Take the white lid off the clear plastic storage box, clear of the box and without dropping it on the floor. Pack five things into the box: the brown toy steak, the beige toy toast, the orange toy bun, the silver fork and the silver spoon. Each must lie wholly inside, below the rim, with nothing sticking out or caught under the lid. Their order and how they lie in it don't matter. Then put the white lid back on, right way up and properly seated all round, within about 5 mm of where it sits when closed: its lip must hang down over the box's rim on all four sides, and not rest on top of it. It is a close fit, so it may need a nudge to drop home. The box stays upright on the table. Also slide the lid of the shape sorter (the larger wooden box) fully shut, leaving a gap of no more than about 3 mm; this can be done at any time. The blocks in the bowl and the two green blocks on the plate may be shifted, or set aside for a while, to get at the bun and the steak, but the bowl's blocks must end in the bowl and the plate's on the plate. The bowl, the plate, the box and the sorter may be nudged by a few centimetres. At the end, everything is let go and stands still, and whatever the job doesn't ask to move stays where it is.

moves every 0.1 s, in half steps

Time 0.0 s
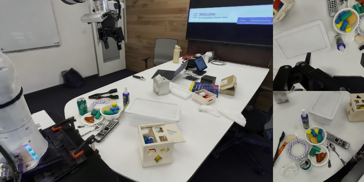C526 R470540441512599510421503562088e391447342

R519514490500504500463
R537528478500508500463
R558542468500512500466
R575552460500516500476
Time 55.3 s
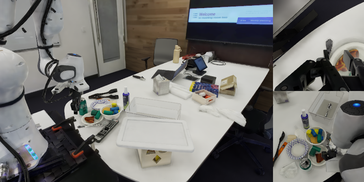C526 R406632438484599500492499600033e412465396

R486582503
R490578503
R490572503
R490558503
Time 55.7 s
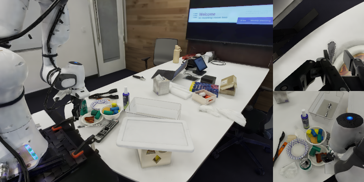C526 R405642438484599499492500600033e415474405

R490546503
R489536505
R487530505
R488524503
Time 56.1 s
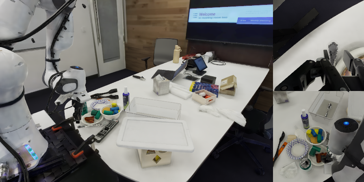C526 R406648439484599499492500600033e418480409

R488522503
R488522501
R488520501
R488518501
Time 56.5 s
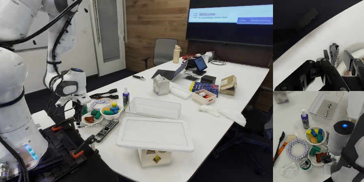C526 R406651438484599499492500600033e419483411

R488512503
R488506503
R488502503
R488498501
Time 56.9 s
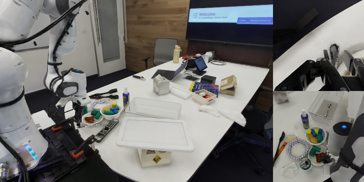C526 R406652439484599499493500600033e419484411

R488498501
R490498499
R492498497
R496500496
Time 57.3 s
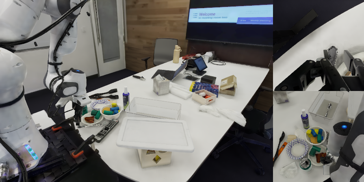C526 R404652439482598500492499600033e421484411

R498500496
R498498496
R498498496
hold
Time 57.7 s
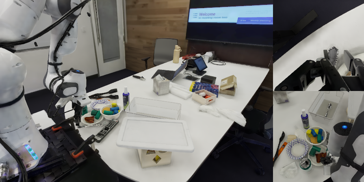C526 R404652439482598500491499600033e421485411

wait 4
R500504500
R498510500
R498512500
R496518500
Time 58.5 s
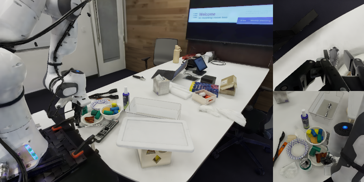C526 R404653438482598500491499600033e421485411

R496522500
R496524502
R495526506
R495528508
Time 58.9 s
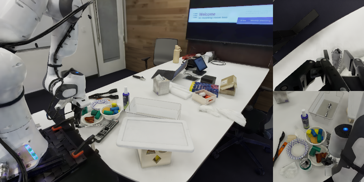C526 R404654437482598499490499600033e422487412

R497528510
R497528510
R499526510
R499526510
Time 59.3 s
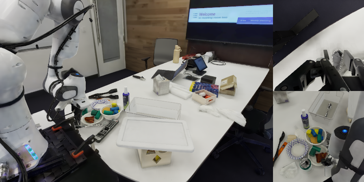C526 R403656437482598499491499600033e422489413

R501524510
R501524510
R501524508
R501520508
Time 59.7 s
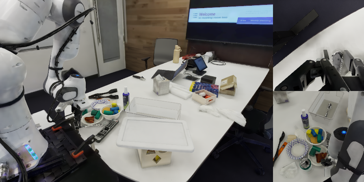C526 R403658438482598500491499600033e423491414

R503518506
R503516506
R503516506
R503516506
R503516506
R503516506
R504512504
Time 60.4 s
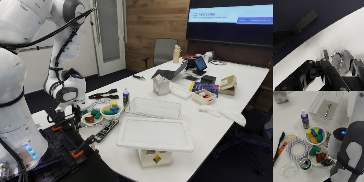C526 R403659438482598500491499600033e423492415

R500500500
hold
R500498500
R500496500
R500494498
R500492498
R500490498
R500488498
R500486496
R500486496
R500486496500500500468
R498486496500500500468
R498486498500500500471
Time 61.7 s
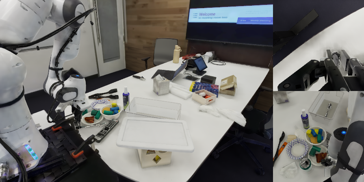C526 R403659438482598500491499600022e423491414

R500482498500500500479
R500482498500500500479
R498482498500500500479
R500482498
R500482498
R498482498
R500482498
R499474488
R498468478
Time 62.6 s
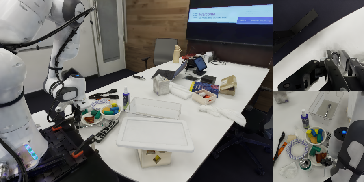C526 R403658438482598500491499600022e423490414

R499448476
R500434480
R501422486
R499416488
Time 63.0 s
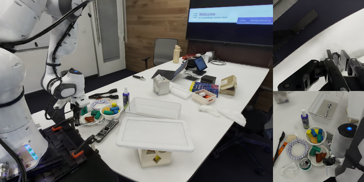C526 R403651436483599501490497599022e422484410

R495436487
R495456487
R493476487
R493488487496504502490
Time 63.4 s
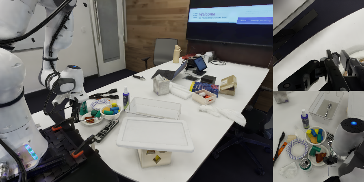C526 R404645436483599501489497599022e420478406

R493494489496504504490
R493494491496504504490
R494494495
R498494498
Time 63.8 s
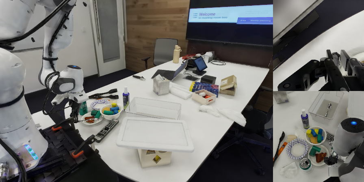C526 R403644435482598500491499600022e420477406

R500496500
hold
hold
hold
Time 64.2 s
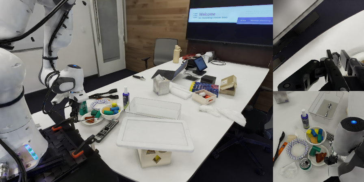C526 R403644435482598500491499600022e419476405

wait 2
R500476500
R500450500500502500490
R500406500500506498490
R502370500500508498490
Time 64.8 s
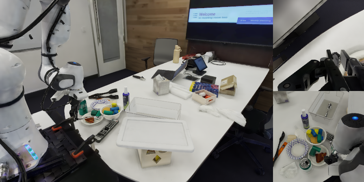C526 R403638435481598499493499600022e417471400

R520348504502510498490
R538338506502512496490
R562370506502512496490
R580406508501510494490
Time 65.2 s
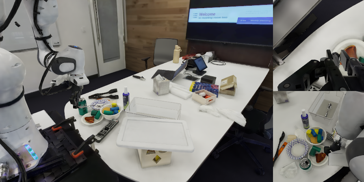C526 R407620437480598501498499600022e409457384

R588438509500508496490
R566470507498506496490
R569490513498506498490
R576500522
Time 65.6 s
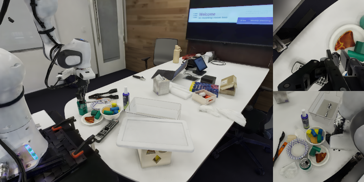C526 R418611437482598503503498600022e408453375

R591502532498504498490
R577506530
R581512531498502500490
R585516531498502500490
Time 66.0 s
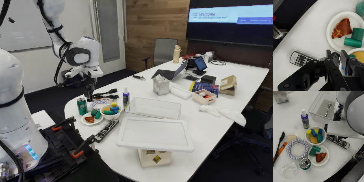C526 R430610440482598504507498600022e411453375

R597518534498502500490
R581518531
R585520531
R589520531496498500490
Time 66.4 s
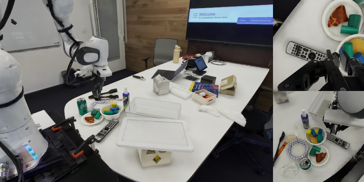C526 R441609443482598504510498599022e415455377

R599520534496500500490
R583520529
R587520529498500498490
R591522530
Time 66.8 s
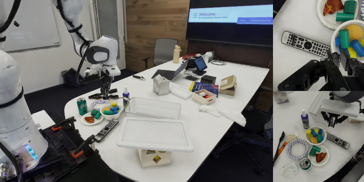C526 R451609445482598505513498599022e419457380

R601520533496500498490
R586520527
R590522527
R594522528496498498490
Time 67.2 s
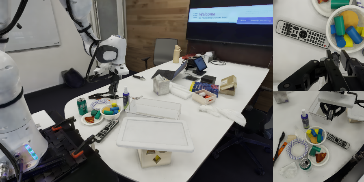C526 R463609448482598505516498599022e424460382

R605522531496500498490
R588522527
R592524528496498498490
R596526528496498498490
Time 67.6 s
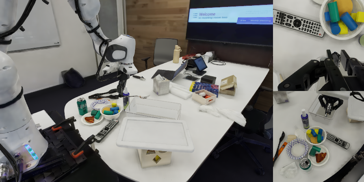C526 R475609451482598506519498598022e429464384

R605524531496500498490
R588524525
R592528526
R596530526496498498490
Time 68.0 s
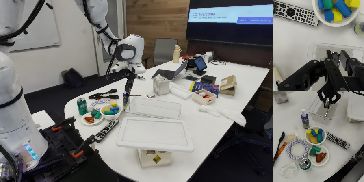C526 R486609454482598507522497598022e434468387

R606532529496500498490
R590532525
R586550523494498497490
R584566525494498497490
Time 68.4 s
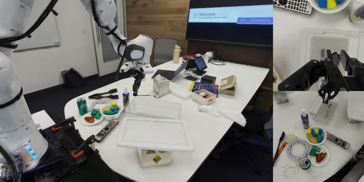C526 R497610457482598507525497597022e439473389

R590580527494498495490
R572570522494498495490
R558586518496496496490
R543598515496494498490
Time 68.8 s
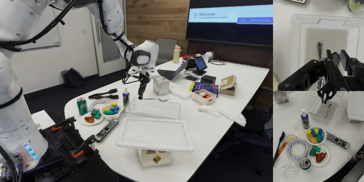C526 R504618458482598507526498596022e444481393

R539612514496494498490
R533596515496494496490
R528600517499494494490
R526606517501494494490
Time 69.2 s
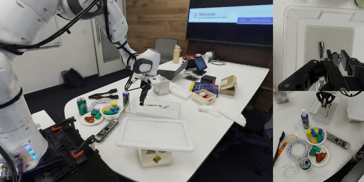C526 R506630458481598505526500597022e448490396

R524612517501494494490
R522598516501496494490
R522592516503496492490
R522582518503496492490
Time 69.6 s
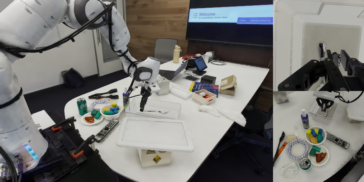C526 R506640458481598504526501597022e451497399

R520576518503496494490
R518570518503496494490
R518558516503496494490
R518554516503496494490
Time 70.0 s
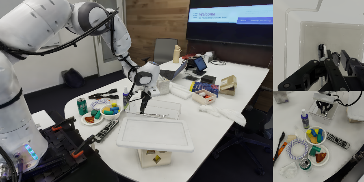C526 R507647458481598504526501597022e453502400

R518550516503494494490
R516548516503494494490
R517548514503496492490
R515550514503496492490
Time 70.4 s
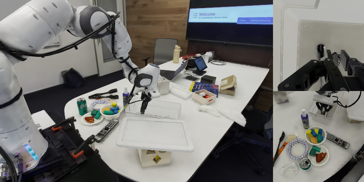C526 R507649458481598504526501597022e453504401

R515550512503496494490
R515544512503496494490
R515538514503496494490
R515532514503496494515
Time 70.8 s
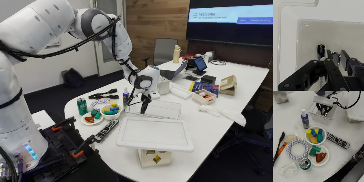C526 R507652458481598504526501597022e454507401

R515528514503496494515
R513528511503496494515
R511528511503496494507
R509528509503496494500
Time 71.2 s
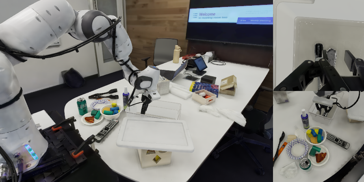C526 R508653459482598505525500597037e454508401

R508522505
R504512502
R504502502
R502496502
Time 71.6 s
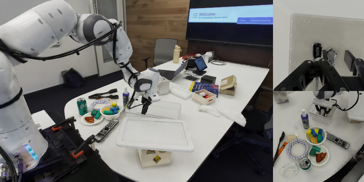C526 R509656460484598506524499597037e454511402

R500492500
R498494498
R496496496
R496496496
R496496496
R496496496
R496496496
R496496496
R496496496
R496496496
R496496496
R496496496
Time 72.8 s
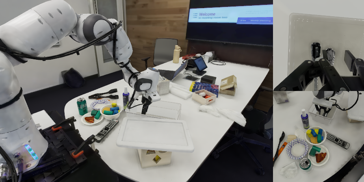C526 R509656460484599506524498597037e454511402

R498496496
R498498496
hold
hold
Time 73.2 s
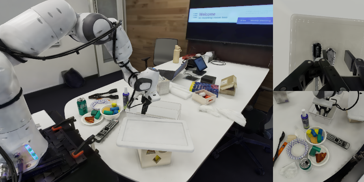C526 R509655460484599505524499597037e454510402

hold
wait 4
R500474502
R500446502
R500406500
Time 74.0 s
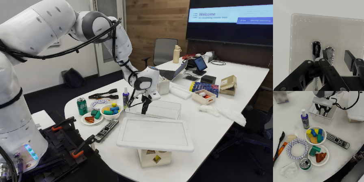C526 R509654460484599506524498597037e454509402

R496376498
R493370493500486502540
R489376491500472502540
R485390488500458500537
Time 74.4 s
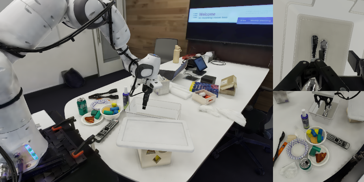C526 R510634461485599505515498599054e450495398

R485402488502450500527
R477414490504446500519
R471422493504444500509
R456436493504444500500
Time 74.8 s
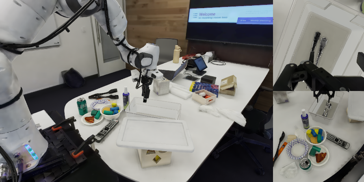C526 R509621460486599501489497599077e447486395

R447448492506444501500
R431464491506444501500
R421476490506442501500
R412486491506442499500
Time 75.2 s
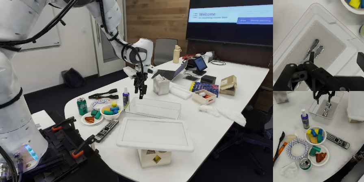C526 R500616459486599498464496593077e443479393

R408492492508444497500
R406494494508444497500
R406494494509444495500
R408492494509442495500
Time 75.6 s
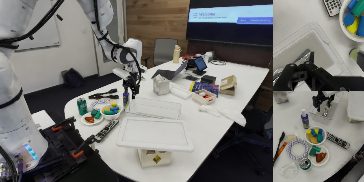C526 R484616457487599496436495577077e438473390

R408492494511442495500
R410490495511444495500
R412490495511444495500
R412490495509444495500
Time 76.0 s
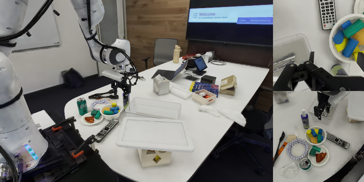C526 R470616456489599495417494555077e433468388

R412490497509444495500
R412490499511444495500
R411490501511442495500
R411490501511442495500
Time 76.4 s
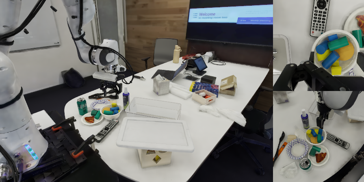C526 R458616455492600495406494533077e429465387

R413490501511444495500
R413490501511444495500
R413490501511444495500
R415490503511444495500
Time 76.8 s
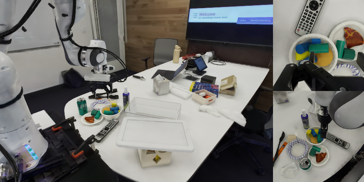C526 R443616453495600495400495504077e424462386

R417492505510444497500
R423498506510444497500
R431504507510444497500
R441518508510448497500
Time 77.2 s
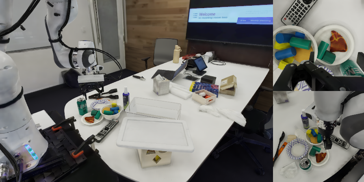C526 R429617451498600496404497472077e420461386

R447528510510452497500
R456550514508468499500
R464574516506482501500
R472586519506492503500
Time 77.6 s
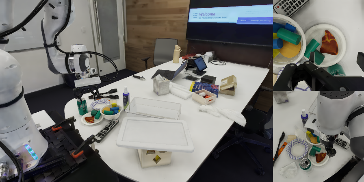C526 R423621450500600497410499456077e418462389

R481598524506498503500
R491600529
R498594534
R502584534506504503500
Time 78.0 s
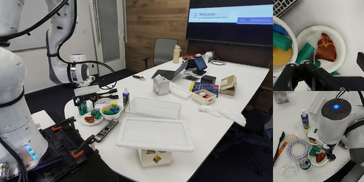C526 R420633448499600497411498455077e419469399

R504568535506504501500
R504558535
R504548535
R503542532
